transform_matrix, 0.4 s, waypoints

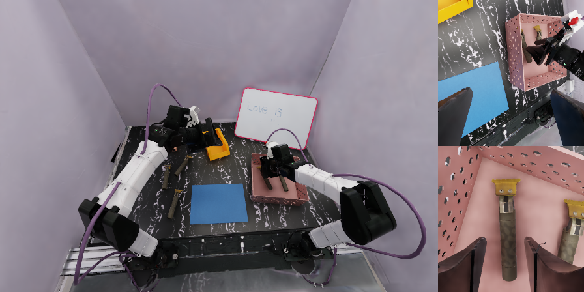R 338 -203 68, 61 14 -78, 22 -97 0, 44. L 334 75 292, 53 -59 -61, -19 -78 60, 86. Camera -124 68 826, 64 -4 -76, -5 -100 1
right matrix: 0.758 0.224 0.613 0.338 0.174 -0.975 0.141 -0.203 0.629 0.000 -0.778 0.068; gripper: 0.044
left matrix: 0.826 -0.192 0.531 0.334 0.200 -0.780 -0.593 0.075 0.528 0.595 -0.606 0.292; gripper: 0.086

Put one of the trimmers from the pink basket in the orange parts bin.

right matrix: 0.757 0.230 0.612 0.339 0.178 -0.973 0.146 -0.202 0.629 -0.001 -0.777 0.060; gripper: 0.043
left matrix: 0.828 -0.194 0.526 0.333 0.198 -0.777 -0.597 0.074 0.525 0.598 -0.605 0.292
